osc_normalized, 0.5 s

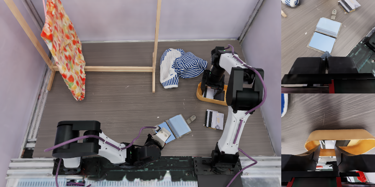R 359 -324 28, 1 -2 -100, -28 -96 1, 53. L 106 -68 24, 64 -61 -47, -69 -73 0, 0. Camera -172 0 960, 50 2 -87, 0 -100 -3

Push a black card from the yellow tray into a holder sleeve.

[-0.009, -0.002, -0.031, 0.000, 0.000, 0.000, -0.14, 0.000, 0.000, 0.000, 0.000, 0.000, 0.000, 1.00]
